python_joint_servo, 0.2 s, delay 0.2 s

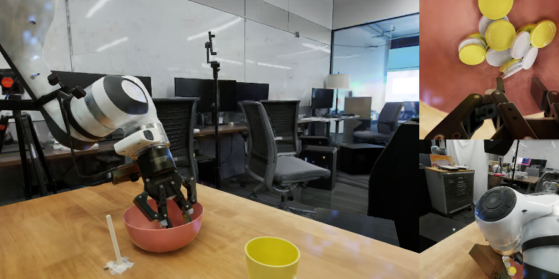R joints 56 41 -39 -121 -12 145 131, 541 70 46, 5 -53 -85, 99 -9 11, 39. Camera 270 -352 296, 63 76 -14, 77 -64 -2
arm.servo_j([0.984, 0.722, -0.677, -2.110, -0.216, 2.527, 2.282])
arm.gripper.move(0.039)

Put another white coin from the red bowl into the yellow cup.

arm.servo_j([0.976, 0.730, -0.671, -2.136, -0.219, 2.587, 2.278])
